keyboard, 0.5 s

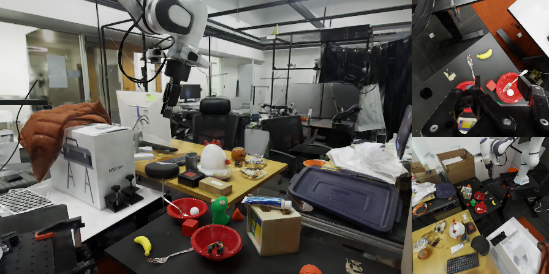R -129 91 757, -30 95 -6, -29 -3 96, 61. Camera 573, 0 21 98, 100 0 0

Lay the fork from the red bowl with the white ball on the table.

> d19 f117 w79 k1 e14 j1 x20
